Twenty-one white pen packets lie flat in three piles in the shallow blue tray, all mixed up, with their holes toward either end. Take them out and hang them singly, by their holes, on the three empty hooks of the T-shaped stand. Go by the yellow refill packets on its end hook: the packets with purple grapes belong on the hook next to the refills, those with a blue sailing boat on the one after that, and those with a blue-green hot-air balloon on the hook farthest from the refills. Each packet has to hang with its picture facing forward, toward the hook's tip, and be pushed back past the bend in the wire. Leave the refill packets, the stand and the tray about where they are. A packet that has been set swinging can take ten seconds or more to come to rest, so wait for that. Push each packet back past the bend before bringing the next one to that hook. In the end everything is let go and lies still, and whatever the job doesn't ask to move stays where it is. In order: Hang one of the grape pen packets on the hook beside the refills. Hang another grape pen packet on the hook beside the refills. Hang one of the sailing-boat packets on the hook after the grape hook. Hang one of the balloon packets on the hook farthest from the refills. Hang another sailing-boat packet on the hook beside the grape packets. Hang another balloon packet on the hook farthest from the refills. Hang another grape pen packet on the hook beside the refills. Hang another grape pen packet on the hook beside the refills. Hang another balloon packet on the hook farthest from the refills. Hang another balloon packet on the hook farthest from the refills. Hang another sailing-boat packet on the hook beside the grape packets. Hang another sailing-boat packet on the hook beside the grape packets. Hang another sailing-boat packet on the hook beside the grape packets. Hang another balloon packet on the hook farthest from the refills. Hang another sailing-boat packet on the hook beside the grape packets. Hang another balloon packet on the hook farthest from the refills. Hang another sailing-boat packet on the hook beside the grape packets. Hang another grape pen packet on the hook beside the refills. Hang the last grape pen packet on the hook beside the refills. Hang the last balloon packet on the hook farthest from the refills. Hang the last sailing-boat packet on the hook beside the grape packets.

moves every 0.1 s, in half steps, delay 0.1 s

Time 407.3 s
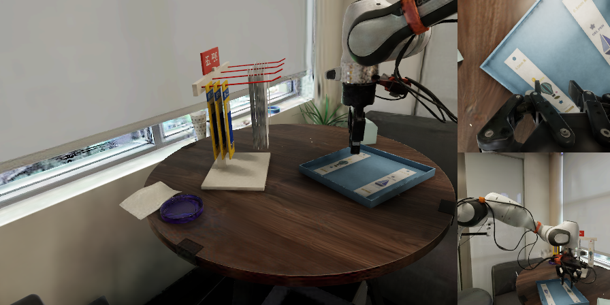C523 R575581435499600496482496402047e641483342

R489490534510392500500
R489500534510428500500
R489506534510456500500
R489512534509470498500
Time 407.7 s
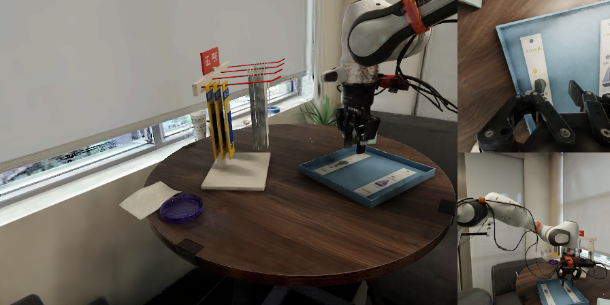C523 R575582435499600496533496406047e642483343

R489516534509476498500
R487518536512480498500
R487518536512482498500
R486516537513484500500
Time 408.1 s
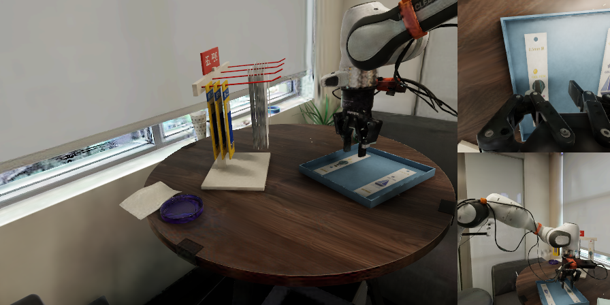C523 R575584435500600495543495410047e641484344

R486510537513488500500
R487506538512492503500
R487502538512494503500
R486500537512496503500
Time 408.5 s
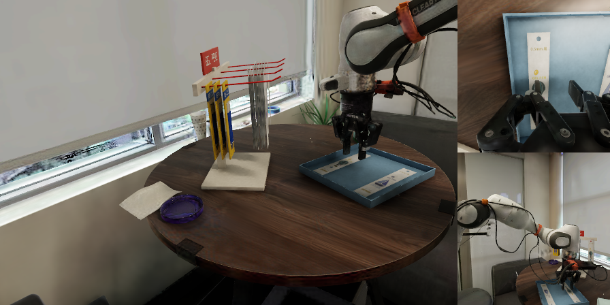C523 R575586435501600495547495412047e641485344

R485500535512496503500
R483500534512498503500
R488500530511498501500
R493500521507498499500
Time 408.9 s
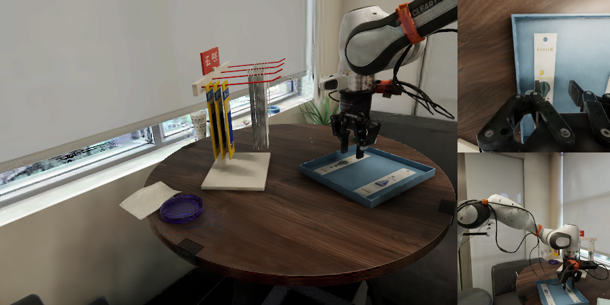C523 R574586437499600498549498413047e641485345

R496498514
R498498507
R497496505
R498496504
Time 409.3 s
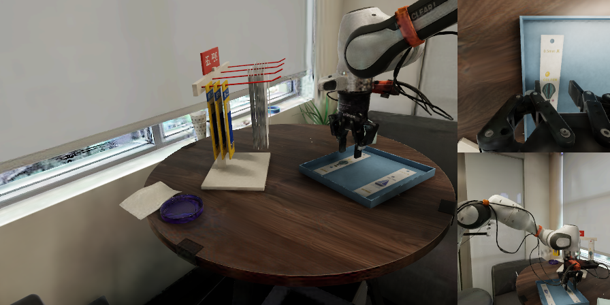C523 R574586439500600500550500413047e641485345

hold
hold
hold
hold
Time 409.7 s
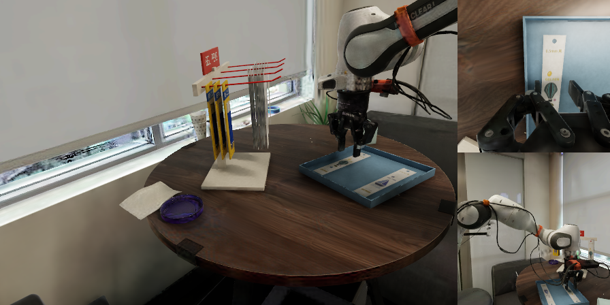C523 R574586440499600501550501413047e640485345

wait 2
R502500496
R502508496
R503514498
R503520498
R502522499
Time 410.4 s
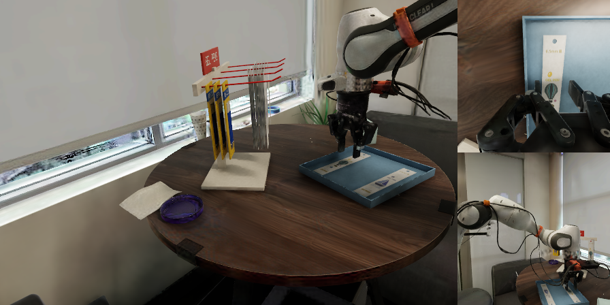C523 R574587440500600500549500413047e640486346

R503524500
R501522502
R500520503
R500514503
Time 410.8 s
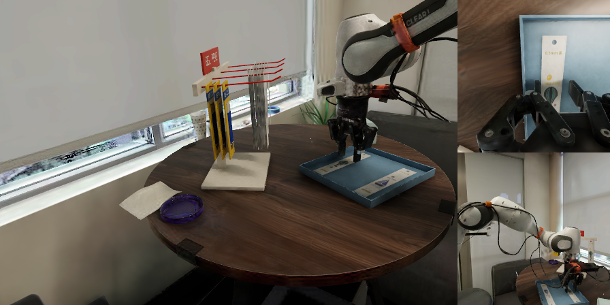C523 R574590439501600499549499413047e639486347

R500510503
R500506503
R500504503
R500504503
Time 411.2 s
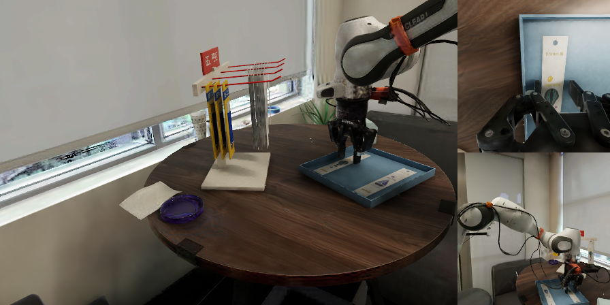C523 R574591440501600499549499413047e639487347

hold
R503504498
R502502496
R502500496
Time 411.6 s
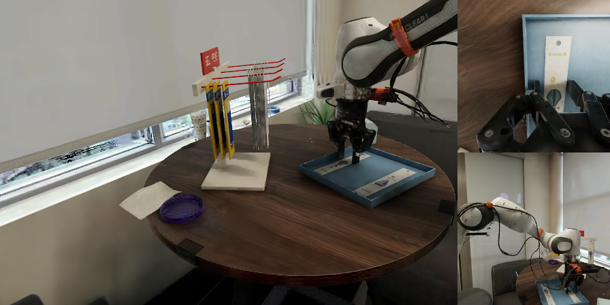C523 R574591440500600500549500413047e639487347

R502498496
R502496496
R502494496
R502494496
R502496496501500502460
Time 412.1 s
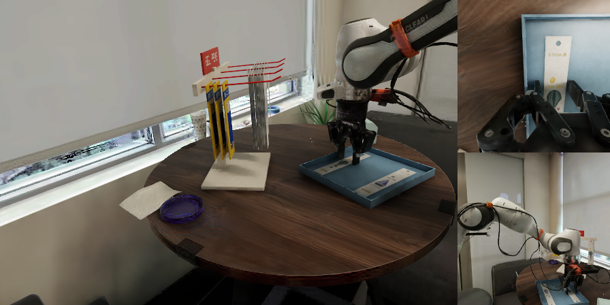C523 R574592440500600500549500413047e639487347

R502498496501500502460
R500498497500500500460
R502500499500500500465
R500500500500500500468
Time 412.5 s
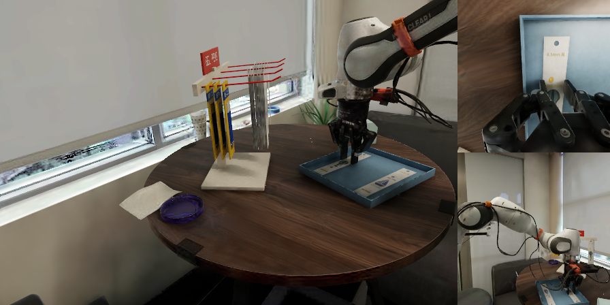C523 R574591440500600501549501413032e640486346

R498500501500500500468
R498470501500500500468
R498440501
R498420501500516500490
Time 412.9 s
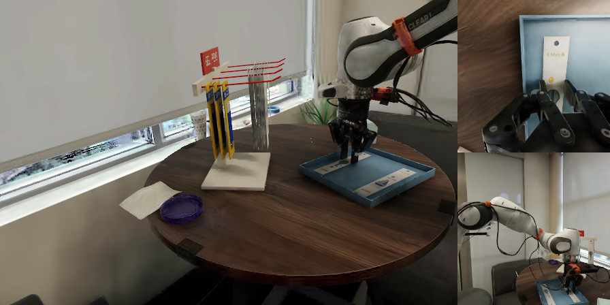C523 R574590440499600501549501413032e640486346

R502410499497532500490
R500434497494576499490
R502462499493614498490
R500486500493636498490
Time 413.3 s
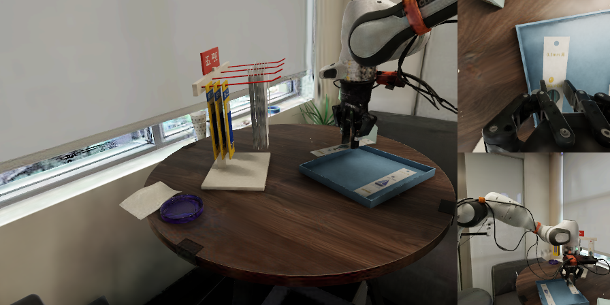C523 R574579440498600503529503404032e642483343

R497498500493606498490
R494500499492614499490
R494500499492628499490
R493500498492642499490
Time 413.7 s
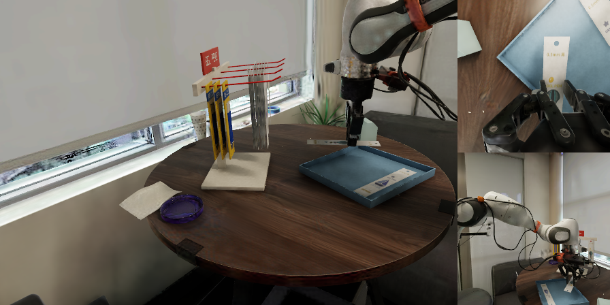C523 R575578440499600503469503405032e642483342

R490500497493610501490
R489500496491616502490
R490502497491628502490
R490502497491642502490
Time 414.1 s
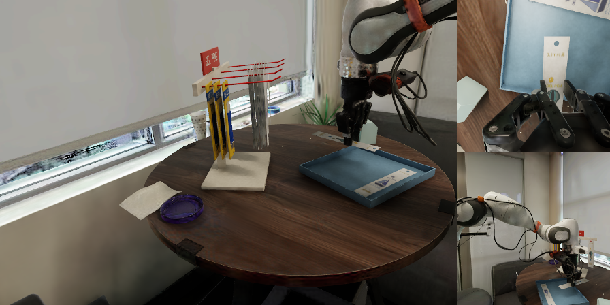C523 R575578440499600503419501441032e642483341

R490502497493608501490
R489502496491614502490
R489504496491628502490
R492504496491642502490
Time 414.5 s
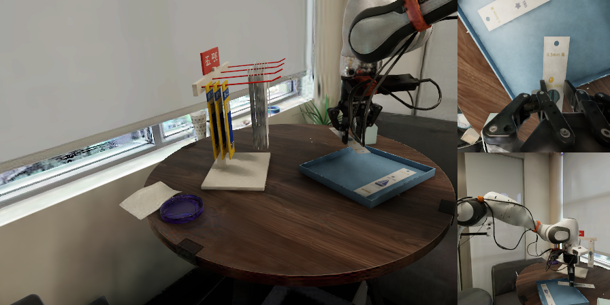C523 R575577440499600503400499499032e641483341

R491504495493610501490
R491506495491614502490
R489506493491628502490
R486482498486608514490
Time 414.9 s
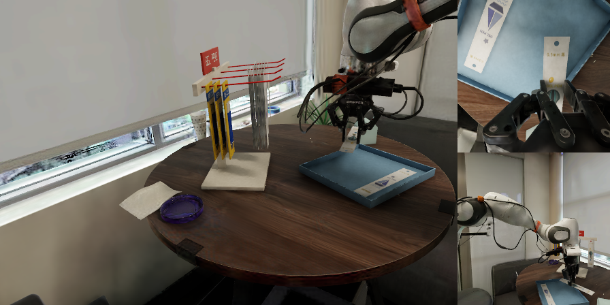C523 R575577441498600503418497557032e641483340

R483456501481578528490
R477434513481552541490
R475418523483538546490
R471414531483534549490
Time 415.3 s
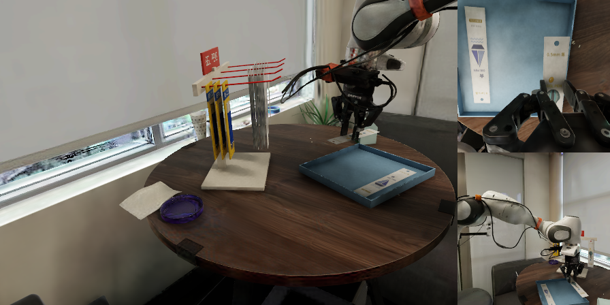C523 R574573442485599499448493585032e642482340

R465416533483530549490
R459422538486526550490
R453426540486524550490
R448430544487524551490
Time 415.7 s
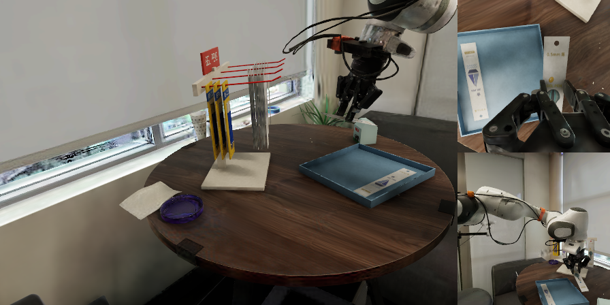C523 R571561446461592497467489594032e647481340

R446430548488524550490
R443434550488522550490
R440434553490522551490
R432438556490522551490
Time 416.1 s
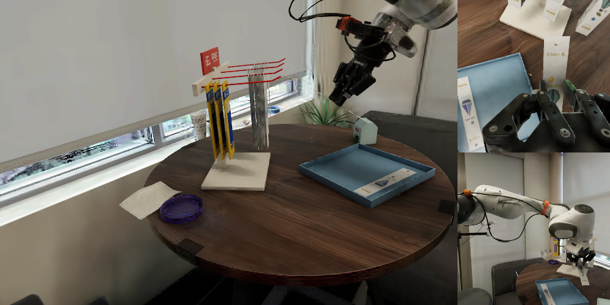C523 R565551452439579499484488598032e648481341

R429444559491524550490
R425452557492522547490
R426460551494518543490
R432468546494514538490
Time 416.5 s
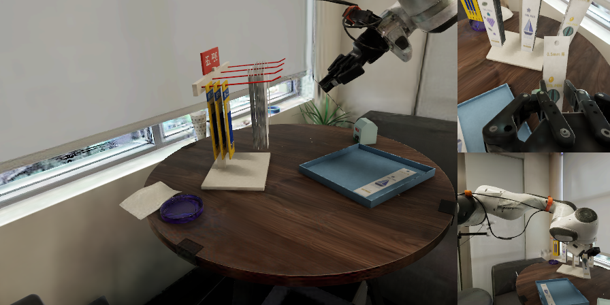C523 R558543458422562506500491600032e648482342

R437474540496514534490
R443478535496512531490
R450482530497510528490
R456484525497508525490
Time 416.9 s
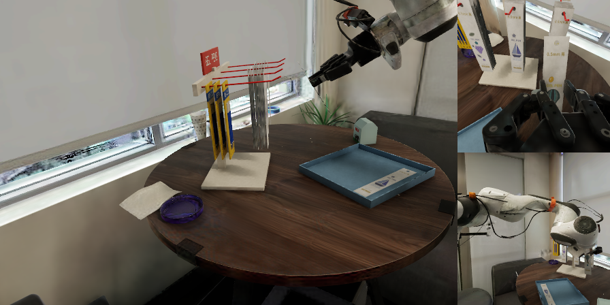C523 R552539462414550511510496599032e647483344

R463488521499506521490
R464490519499506518490
R464492516499506521490
R463494514499508521490
